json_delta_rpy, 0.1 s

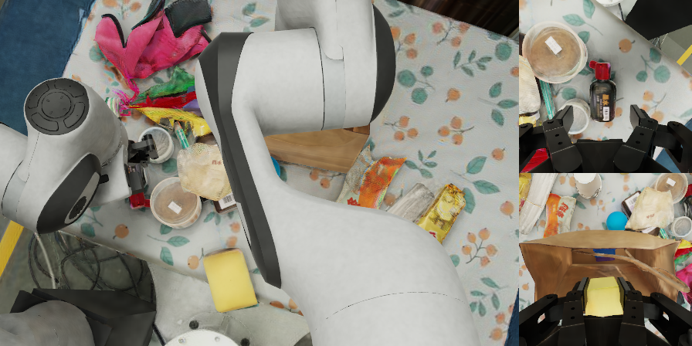R 491 6 288, -1 0 -100, -18 98 0, 33. L 308 236 115, -1 0 -100, -60 80 0, 66. Camera 203 -44 1125, 17 7 -98, 37 -93 0

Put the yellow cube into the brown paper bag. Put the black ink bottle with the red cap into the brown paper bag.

{"right": {"position": {"x": -2.0, "y": -0.2, "z": -23.6}, "rotation": {"roll": -0.2, "pitch": 0.8, "yaw": 0.4}, "grip": 0.00}, "left": {"grip": 0.77}}
